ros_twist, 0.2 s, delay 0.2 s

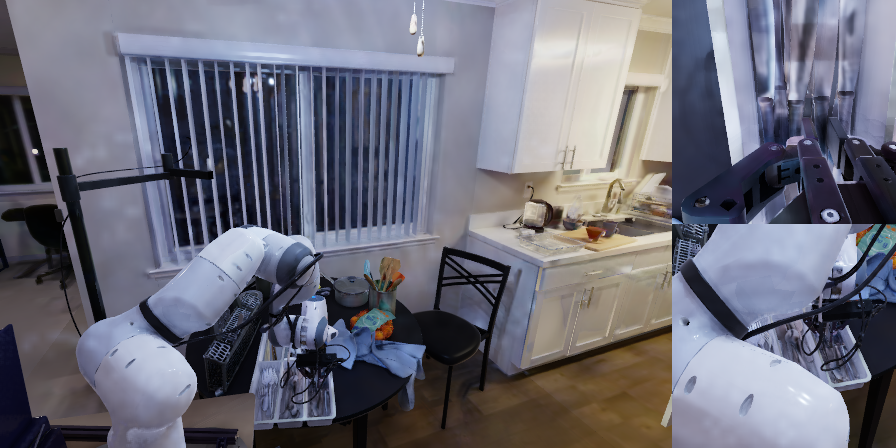R 353 472 23, 0 -2 -100, -99 16 0, 15. Camera 238 -502 926, 18 94 -29, 98 -19 0

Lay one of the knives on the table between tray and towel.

twist: {linear: {x: 0.010, y: 0.013, z: -0.002}, angular: {x: 0.00, y: 0.00, z: 0.00}}
gripper: {position: 0.014}
